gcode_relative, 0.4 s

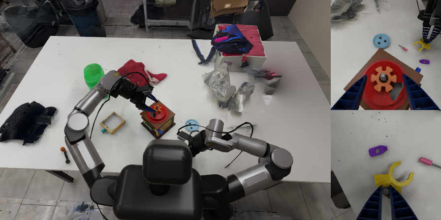R 246 -120 55, 5 39 -92, 87 -47 -16, 11. L 449 57 210, -8 -76 -65, -100 8 2, 61. Camera -130 -32 1051, 55 3 -83, 5 -100 0

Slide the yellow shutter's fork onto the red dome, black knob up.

T1 G91 G1 X9.6 Y5.5 Z19.4 A0.4 B-1.0 C2.5 S0.0
T2 G91 G1 X-2.1 Y3.5 Z3.5 A-2.7 B-0.4 C2.1 S62.3
